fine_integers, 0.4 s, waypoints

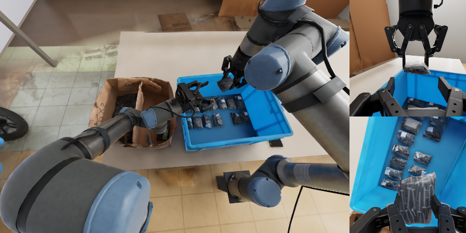R 457 -216 379, 1 0 -100, -91 -41 -1, 51. L 428 -143 373, 41 -91 0, -91 -41 0, 75. Camera 117 64 831, 39 -7 -92, -7 -100 4
45702,-21650,37919,-26344,17062,-83,5065,42786,-14251,37318,15172,-9771,15171,7474

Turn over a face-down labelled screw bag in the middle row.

45724,-21662,37893,-26355,17052,-80,1017,44441,-18939,37595,15150,-9770,15163,7421
